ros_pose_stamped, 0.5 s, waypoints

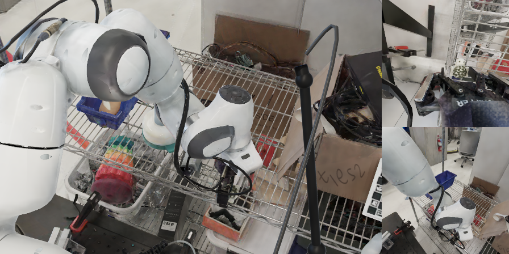R 541 -128 17, -3 -1 -100, 98 21 -3, 77. Camera -176 -396 1079, 61 32 -73, 45 -89 -1
pose: {position: {x: 0.5412, y: -0.1284, z: 0.0168}, orientation: {x: -0.628, y: -0.778, z: 0.013, w: 0.011}}
gripper: {position: 0.0766}

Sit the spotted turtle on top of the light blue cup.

pose: {position: {x: 0.5488, y: -0.1281, z: 0.0113}, orientation: {x: -0.631, y: -0.776, z: -0.005, w: 0.004}}
gripper: {position: 0.0756}
